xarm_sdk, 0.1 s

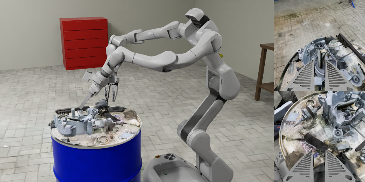R 548 -128 121, 16 32 -93, 81 -59 -7, 37. L 758 3 162, 55 -19 -81, -42 -90 -7, 33. Camera 1021 1686 865, -32 -88 -34, -94 34 0
right.set_servo_cartesian([547.9, -127.5, 120.7, -176.0, -20.8, 52.5])
right.set_gripper_position(262)
left.set_servo_cartesian([758.0, 2.6, 162.0, -175.1, -35.7, -27.8])
left.set_gripper_position(233)

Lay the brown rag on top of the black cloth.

right.set_servo_cartesian([521.7, -111.3, 123.5, -178.2, -17.4, 61.7])
right.set_gripper_position(268)
left.set_servo_cartesian([758.1, 2.5, 162.1, -175.1, -35.7, -27.7])
left.set_gripper_position(241)
